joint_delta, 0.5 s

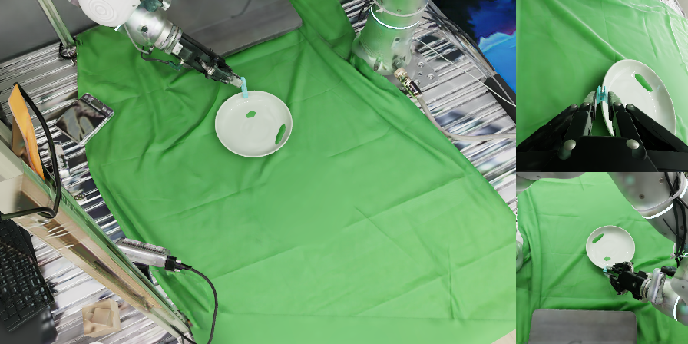R joints 4 -52 -23 80 33 -13 152, 407 -50 63, -64 48 -60, 17 85 50, 13. Camera 642 615 1007, -17 -39 -90, -91 41 -1

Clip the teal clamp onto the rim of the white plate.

R501499497499502498499488
